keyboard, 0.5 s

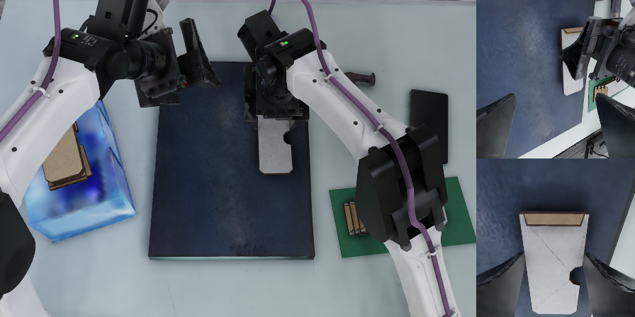R 68 828 429, 0 97 26, 100 0 1, 61. L -73 703 426, 52 75 41, 82 -57 1, 84. Camera 880, 0 92 39, 100 0 0

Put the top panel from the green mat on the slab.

R> d1 f8 s1 x12
